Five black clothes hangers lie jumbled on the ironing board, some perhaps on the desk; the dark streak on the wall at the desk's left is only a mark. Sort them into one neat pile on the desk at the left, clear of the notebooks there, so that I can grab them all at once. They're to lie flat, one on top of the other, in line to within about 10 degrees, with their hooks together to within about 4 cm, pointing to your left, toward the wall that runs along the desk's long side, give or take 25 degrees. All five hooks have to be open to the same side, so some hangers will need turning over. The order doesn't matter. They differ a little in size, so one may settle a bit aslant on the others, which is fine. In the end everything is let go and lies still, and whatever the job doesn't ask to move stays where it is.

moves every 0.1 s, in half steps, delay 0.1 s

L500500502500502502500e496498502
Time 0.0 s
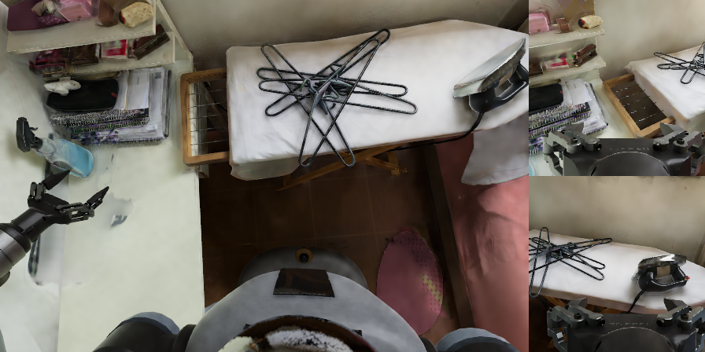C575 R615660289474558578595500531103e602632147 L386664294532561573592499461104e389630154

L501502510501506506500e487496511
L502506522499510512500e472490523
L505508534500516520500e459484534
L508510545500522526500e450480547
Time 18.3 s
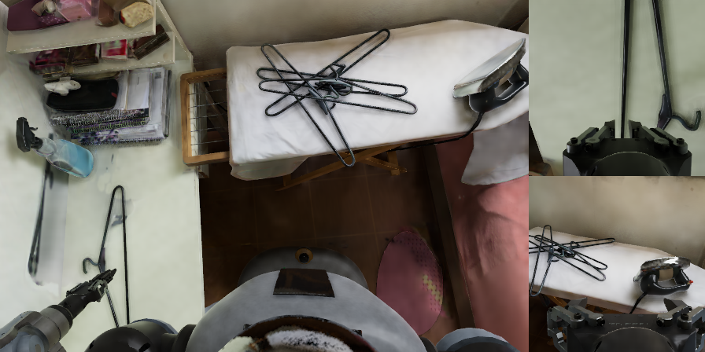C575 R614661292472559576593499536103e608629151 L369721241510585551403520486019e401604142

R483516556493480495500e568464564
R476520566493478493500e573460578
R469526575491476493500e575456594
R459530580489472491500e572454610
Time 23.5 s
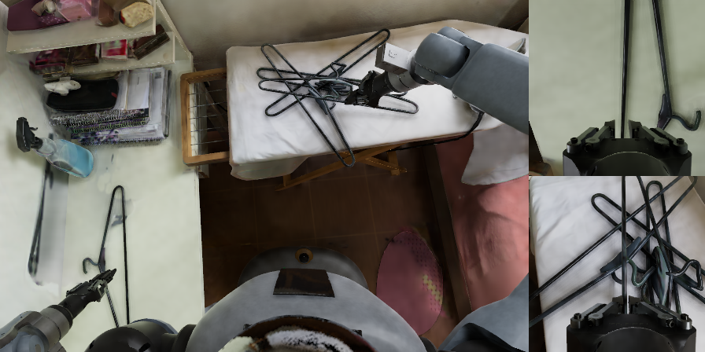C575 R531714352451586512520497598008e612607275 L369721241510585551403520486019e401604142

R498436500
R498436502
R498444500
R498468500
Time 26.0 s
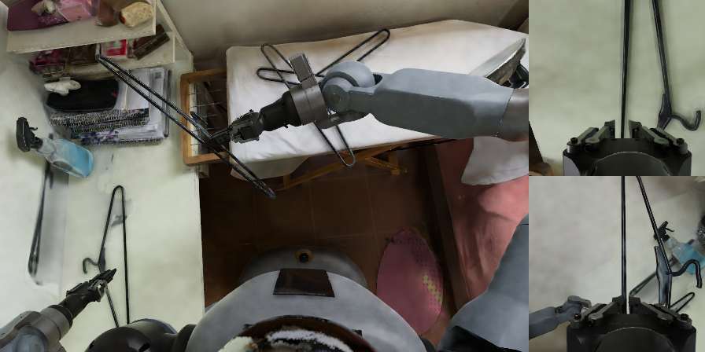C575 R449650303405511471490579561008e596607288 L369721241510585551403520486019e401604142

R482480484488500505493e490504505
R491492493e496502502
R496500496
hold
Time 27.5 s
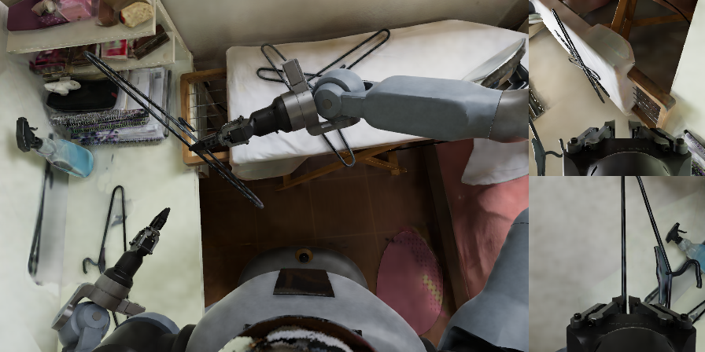C575 R445646300405505470487583555008e594608289 L417696279543527586435576509019e408631141

L605248589581496416500e536630545
L554300545562498436500e528600544
L526378518539500462500e517562531
L509452505517500484500e507526513
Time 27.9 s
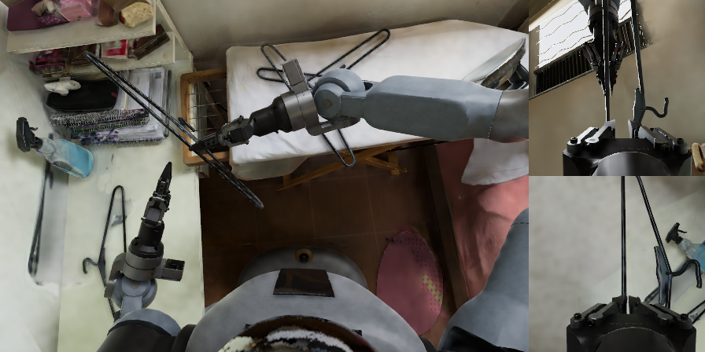C575 R445646300405505470487583555008e594608289 L434653296536460585480585548019e415653148

L502490502
hold
hold
hold
L503496510500500500511
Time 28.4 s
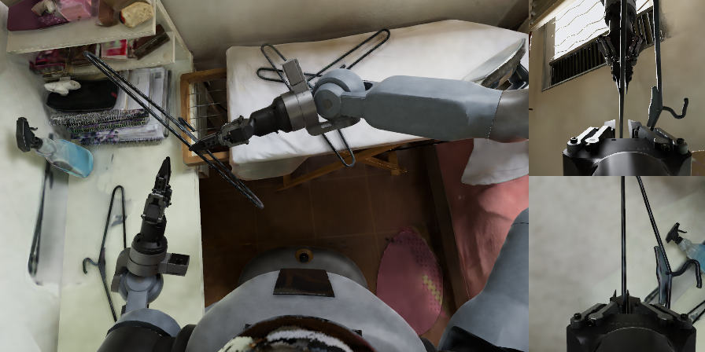C575 R445646300405505470487583555008e594608289 L436647297533452581486583555019e415657150

L508490519498500500511
L510486521500502500508
L509486513
L509490513
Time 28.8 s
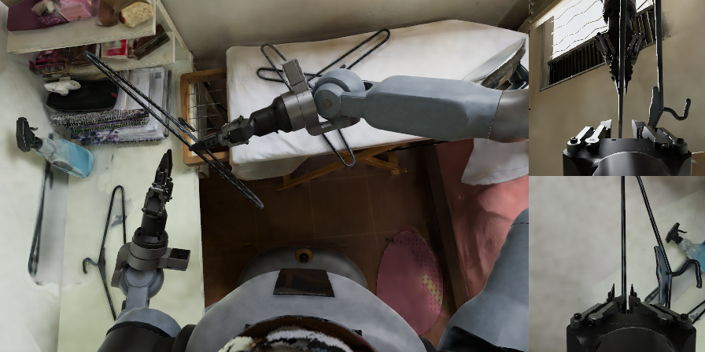C575 R445646300405505470487583555008e594608289 L437646300533452582486583554030e415659152

L509490515
L509488515
L507490513
L507490513
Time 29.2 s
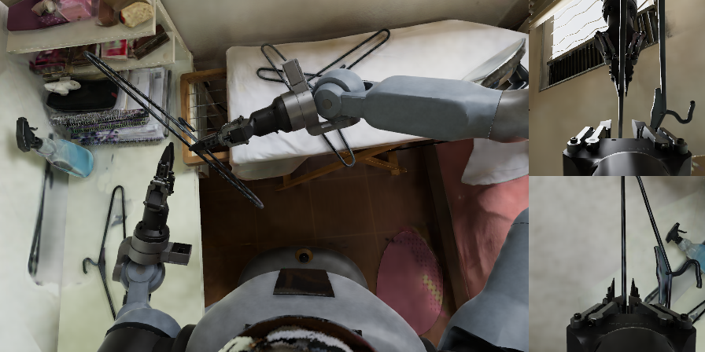C575 R445646300405505470487583555008e594608289 L438644303533453581486583554030e414661154

L507492511498500500500
L507492509e489500507
L505494506
L505496506
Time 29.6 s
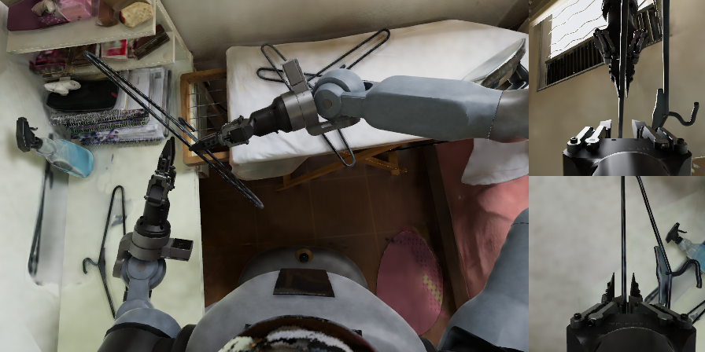C575 R445646300405505470487583555008e594608289 L439643305533453582486583553030e413662155

L505494508
L505492508
L505494508
L505494508
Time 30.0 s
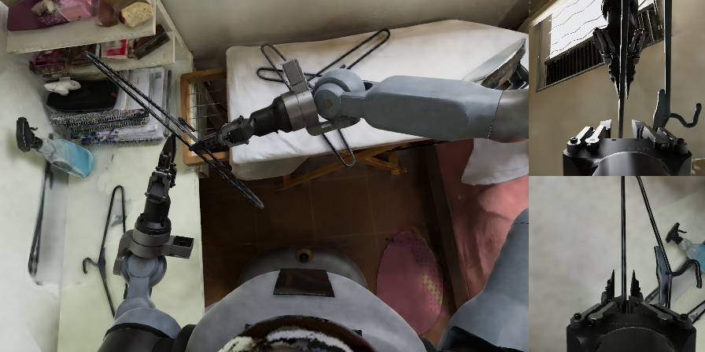C575 R445646300405505470487583555008e594608289 L440642307533453582486583553030e412663157

L505494508
L505494508
L505494508
L505492508
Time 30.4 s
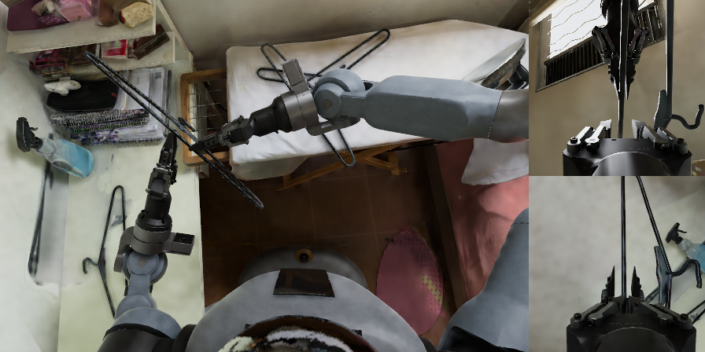C575 R445646300405505470487583555008e594608289 L440641308533453582486583553030e412664158

L503494506
L502496504
L503498506
L502498504
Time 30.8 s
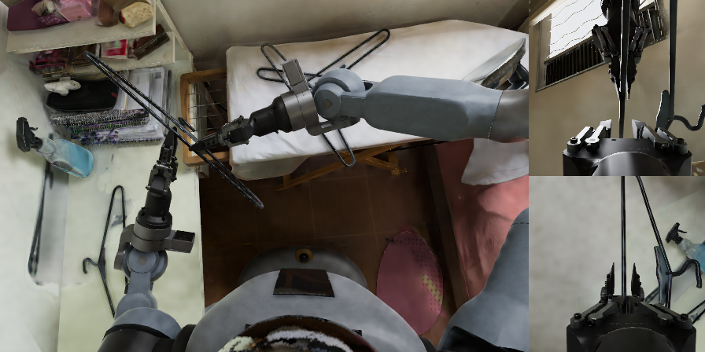C575 R445646300405505470487583555008e594608289 L441640309533453582486583553030e412665159

hold
L502500500500500500470
L502500500500500500470
L500498500500500500480
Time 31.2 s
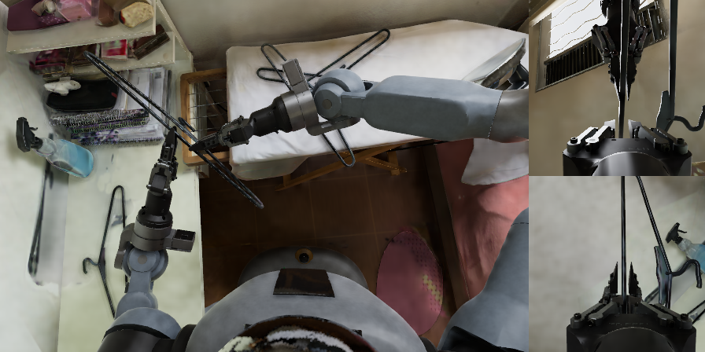C575 R445646300405505470487583555008e594608289 L441640310533453582486583553020e412665159

L500498500500500500492
L500498500500502500492
L500500500500502500492
hold
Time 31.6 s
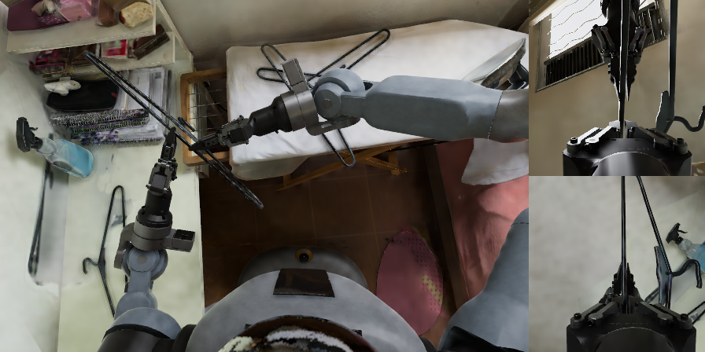C575 R445646300405505470487583555008e594608289 L441640310533453582486583553008e411665159

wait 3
R502500500500500500524
R502500500500500500524
R500500502500500500520
R500500502500500500507
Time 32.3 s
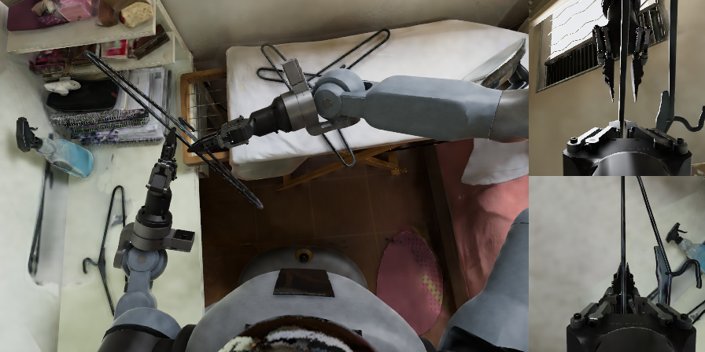C575 R445646300405505470487583555027e594608289 L441640310534453582487583553008e411665159

hold
hold
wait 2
R512498503
R523498506
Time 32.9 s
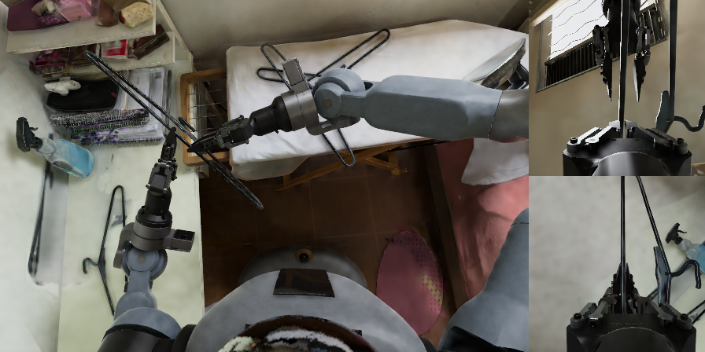C575 R445646300405505470487583555031e594608289 L441640310534453582486583553008e411665159

R517500506
R514498505
R516498505
R519498508
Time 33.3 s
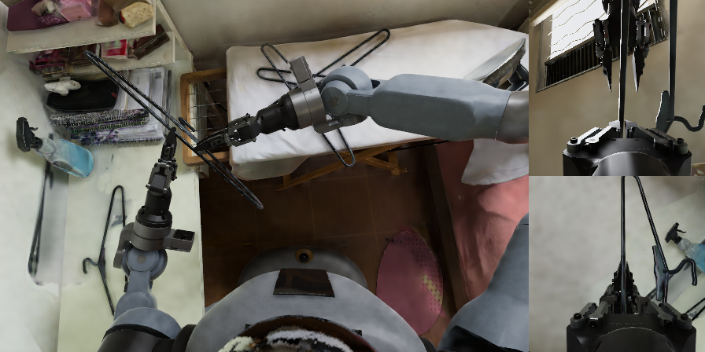C575 R449646301405505470487583555031e596608288 L441640310534453582486583553008e411665159

R515498507
R513498507
R511498505
R511498505
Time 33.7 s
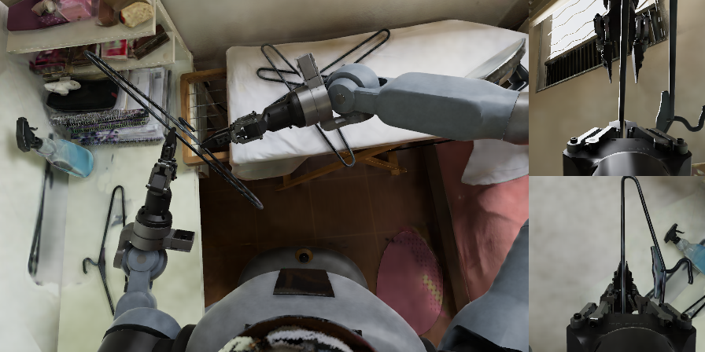C575 R452645302405505470487583555031e598608287 L441640310534453582486583553008e411665159

R511498505
R511498505
R506500503
hold
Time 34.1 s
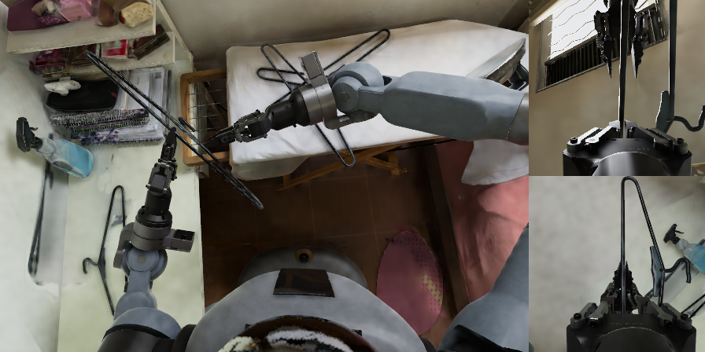C575 R454645303405505470487583555031e599607286 L441640310534453582486583553008e411665159

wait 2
R509510509504500498500e502492500
R537540531513502487500e508474495
R578578565522506472500e515450487
R627602597530510459500e522430476
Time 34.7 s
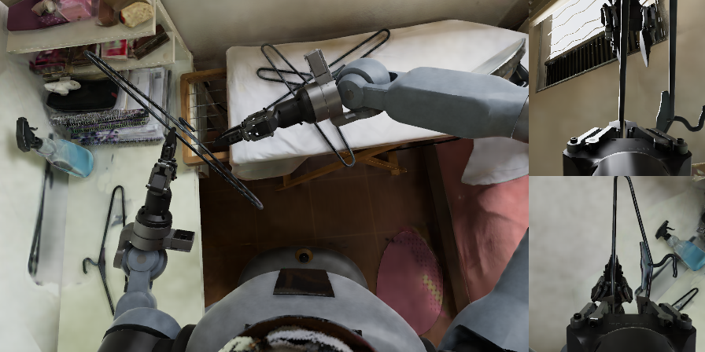C575 R459652306405513471493580560031e600603285 L441640310534453582486583553008e411665159

R678610620535512449500e525416468
R723598632535512443500e526410457
R759576633533514441500e526412451
R782550621529518441500e525416445
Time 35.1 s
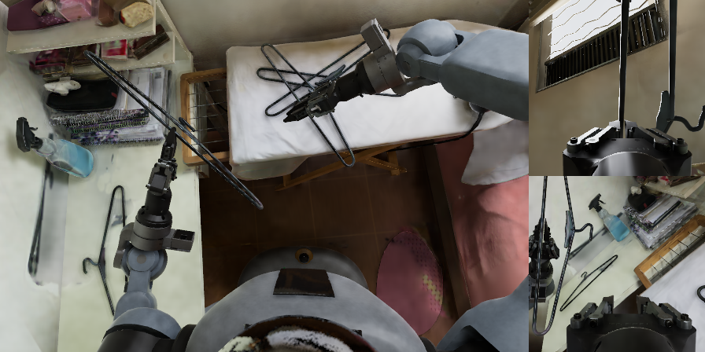C575 R491672325414548482520563575031e604589279 L441640310534453582486583553008e411665159

R780522597523518446500e525428441
R749500567518516454500e521442448
R697490542513514465500e514458459
R620488521506508479500e510474473
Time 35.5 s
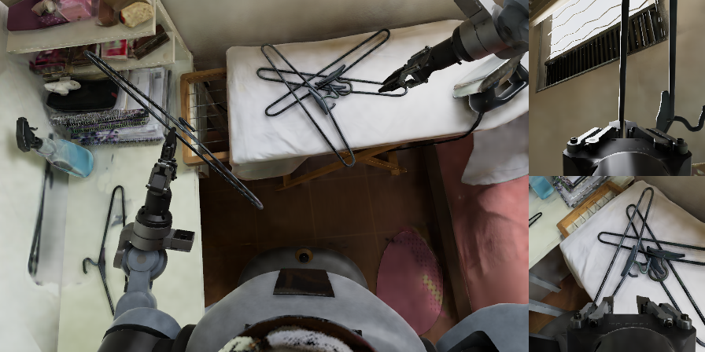C575 R547680345439579501548537580031e609575268 L441640310534453582486583553008e411665159

R545492508503504492500e503490490
R508498501
R498500498
hold
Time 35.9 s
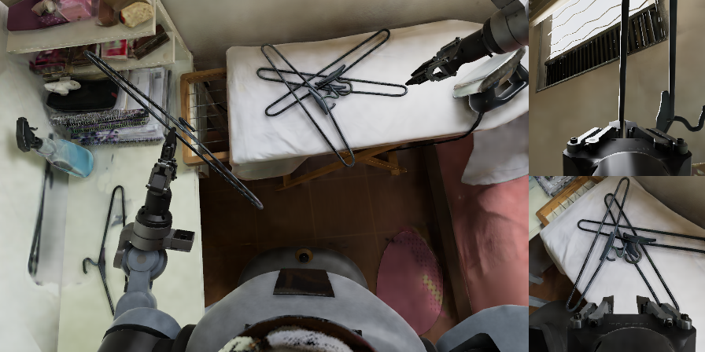C575 R562678347447584506554529579031e610571265 L441640310534453582486583553008e411665159

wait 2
L500516500496498504492e501494494
L496560498482498520492e494474478
L485622489463498540492e484444461
L465676471447500557492e475416450
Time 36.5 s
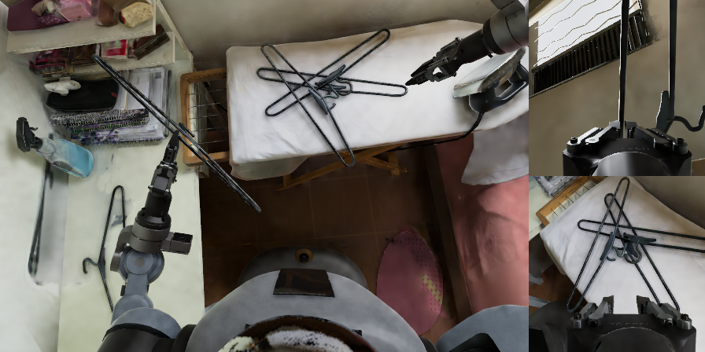C575 R562679347447584506555529579031e610571265 L440648310537464586477586546008e410661157

L435718444434500570492e469394447
L393736407427498579492e465374449
L352728371424500585492e466362459
L317696344422502590492e465360473
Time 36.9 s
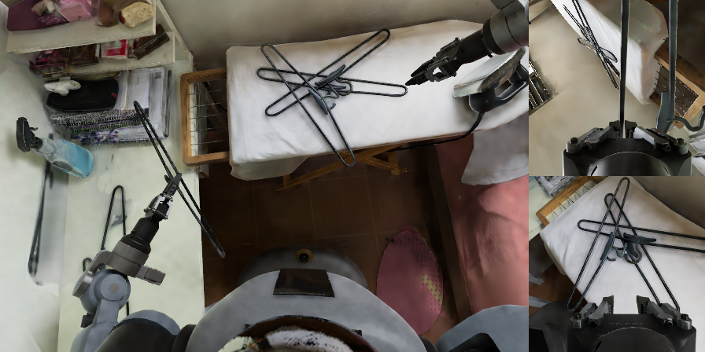C575 R562679347447584506555529579031e610571265 L423693296538529588432573505008e404639147

L294644334428502587492e469366487
L294590340437504578492e472376499
L313544363448506567492e476396506
L354512397461506552492e483422510
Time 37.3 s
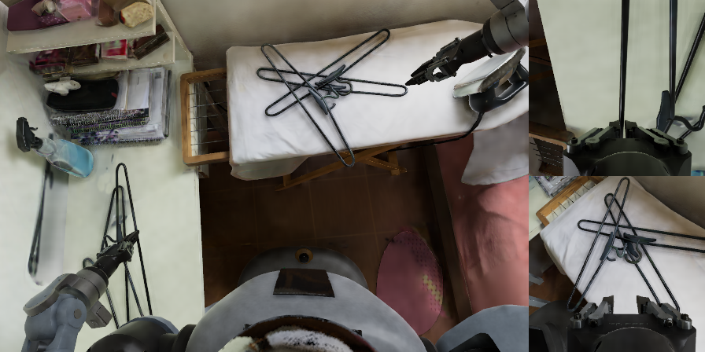C575 R562679347447584506555529579031e610571265 L382719264504581559403517484008e397614144

L412500440477504532492e491452507
L468500475491502513492e496480504
L495502490
L502500496
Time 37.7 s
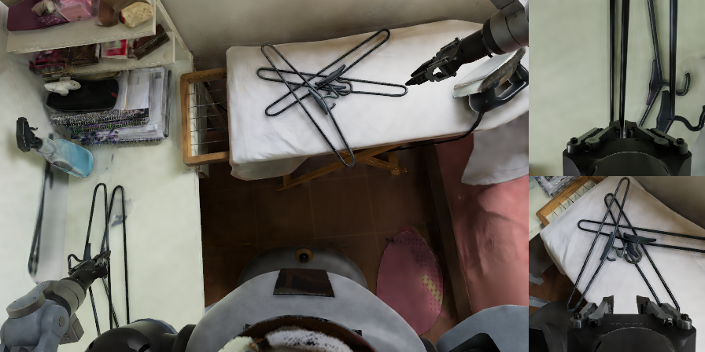C575 R562679347447584506555529579031e610571265 L366719254489587547401495485008e395605146

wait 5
L500512500
L498524500
L496530502
L496530502
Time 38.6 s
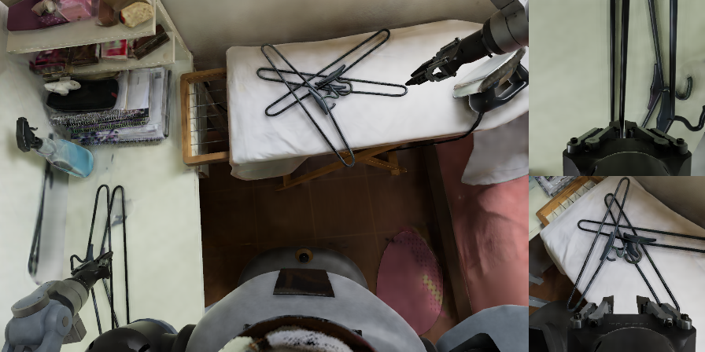C575 R562679347447584506555529579031e610571265 L366722253489588547401495485008e394606146

L496530502
L496530502e481508514
L496518502e485500511
L498518500
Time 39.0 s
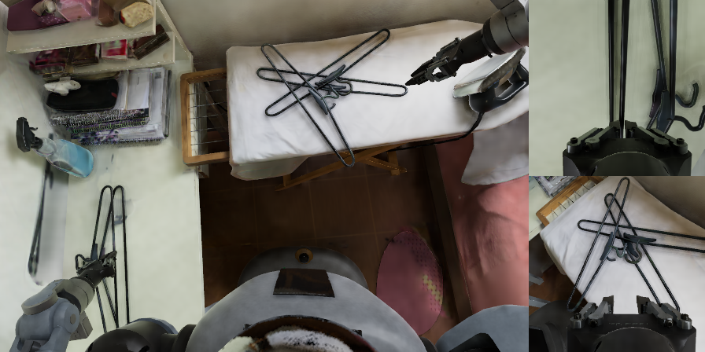C575 R562679347447584506555529579031e610571265 L366727254488587547401495485008e392608148

L498526498
L498526500
L498520502
L498512502
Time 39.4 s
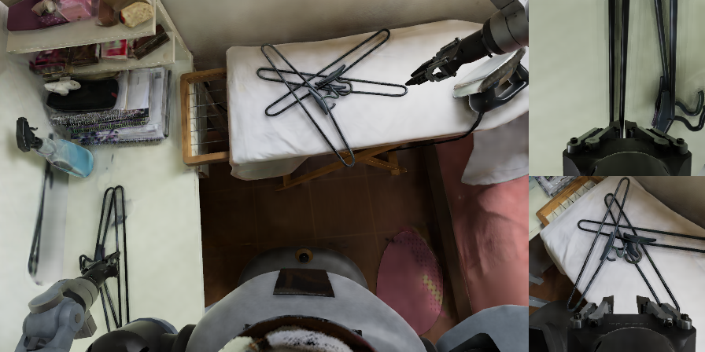C575 R562679347447584506555529579031e610571265 L366732253489588547401495485008e390610150

L498508502
L498504502
L498502502
L498500502500502500514
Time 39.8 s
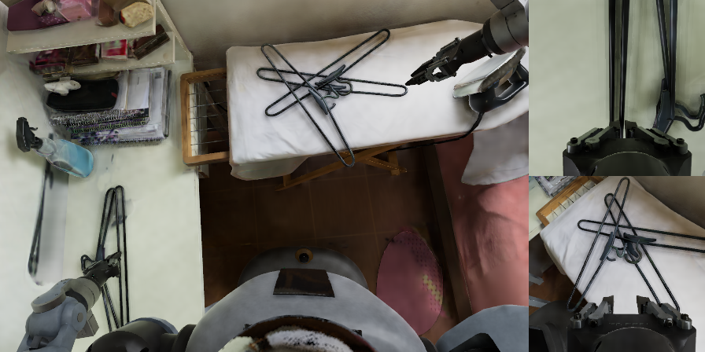C575 R562679347447584506555529579031e610571265 L366733253489588547401495485008e390611150

L498500502500502500509
L498500502500500500506
hold
hold
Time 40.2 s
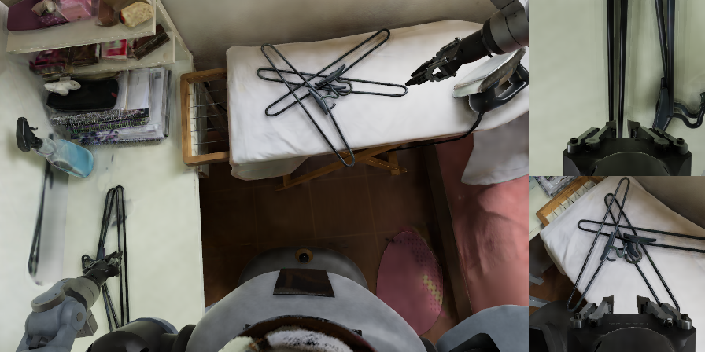C575 R562679347447584506555529579031e610571265 L366733254489588547401495486016e389611150

hold
L502494498
L502486496
L503476494
L505472493
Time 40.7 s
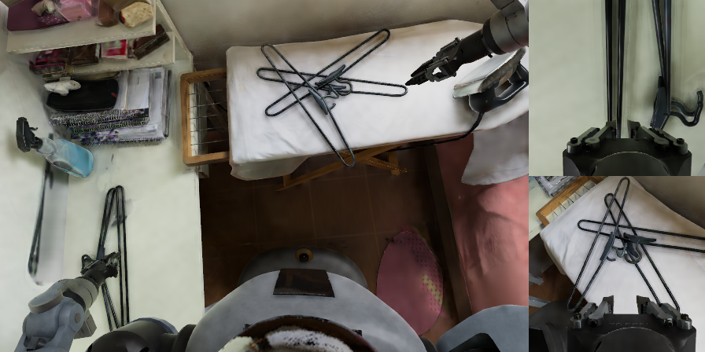C575 R562679347447584506555529579031e610571265 L365731253488588547401495485016e390610150

L505470493
L505474493
L505474493
L505474491
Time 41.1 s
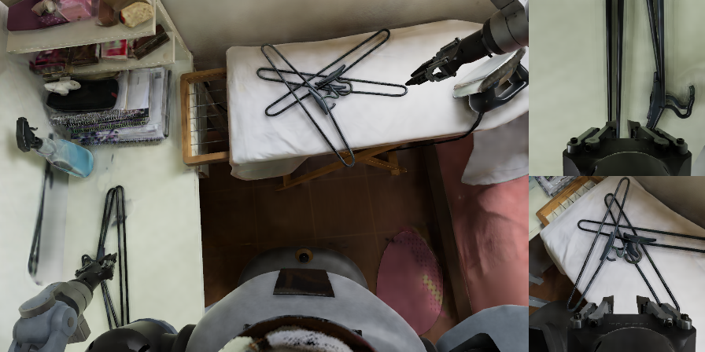C575 R562679347447584506555529579031e610571265 L365727252488588547401495485016e392606148

L505472491
L505470491e525490484
L505470493e527494483
L504478498
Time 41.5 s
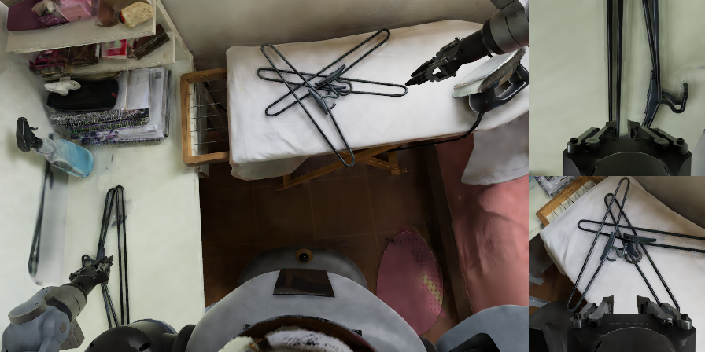C575 R562679347447584506555529579031e610571265 L366720250489588547401495485016e396603145

L504490500
L504498498
hold
hold
hold
